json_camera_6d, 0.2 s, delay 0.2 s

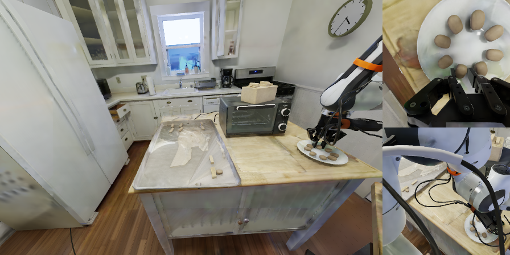R 649 92 602, 7 88 46, -94 -10 33, 29. Camera 428, -7 -88 -47
{"arm": {"position": [0.649, 0.092, 0.602], "rotation": [-0.334, 0.458, -0.824, -0.940, -0.099, 0.326], "gripper": 0.029}}

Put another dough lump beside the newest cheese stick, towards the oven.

{"arm": {"position": [0.649, 0.091, 0.603], "rotation": [-0.333, 0.459, -0.824, -0.941, -0.100, 0.324], "gripper": 0.000}}
